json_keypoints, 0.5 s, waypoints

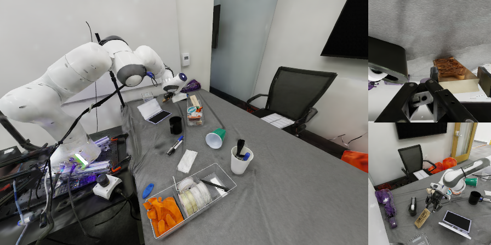R 622 414 78, -12 71 -69, -99 -16 2, 53. Camera 292 -648 553, 33 75 -57, 90 -44 -6
{"arm": {"points": [636.7, 328.6, 160.9, 657.7, 419.8, 77.4, 586.0, 408.4, 78.5]}}

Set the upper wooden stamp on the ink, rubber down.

{"arm": {"points": [625.8, 337.3, 150.0, 635.0, 380.5, 37.2, 601.9, 374.7, 37.3]}}
